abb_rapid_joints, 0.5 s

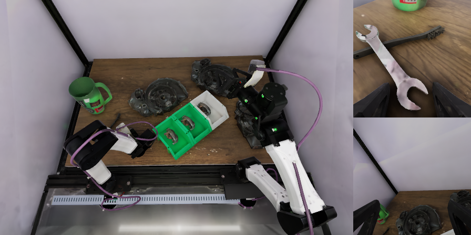R joints 12 43 52 -9 -13 26, 280 -202 413, 90 43 0, 38 -81 -44, 85. L joints -47 99 25 -10 -57 -83, 244 257 13, 65 55 -53, 64 -77 0, 52. Camera -141 -13 916, 46 -1 -89, -6 -100 -2
T_ROB_R: MoveAbsJ [12.2,42.7,52.1,-9.4,-13.1,26.5], vmax, fine, tool0;
T_ROB_R: g_MoveTo 85.2;
T_ROB_L: MoveAbsJ [-47.4,98.8,24.9,-10.2,-56.9,-82.8], vmax, fine, tool0;
T_ROB_L: g_MoveTo 52.0;

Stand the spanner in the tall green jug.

T_ROB_L: MoveAbsJ [-47.4,98.8,25.2,-10.4,-57.0,-82.7], vmax, fine, tool0;
T_ROB_L: g_MoveTo 0.0;
